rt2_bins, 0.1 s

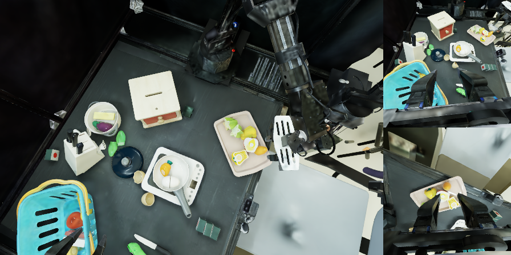R -294 -195 82, 0 0 -100, -42 91 0, 44. L 52 205 214, 11 -78 -62, -99 -14 0, 52. Camera -108 -1 700, 11 -24 -96, -91 -41 0

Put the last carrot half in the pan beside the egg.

0 128 127 111 128 128 128 93 128 128 128 128 128 128 63
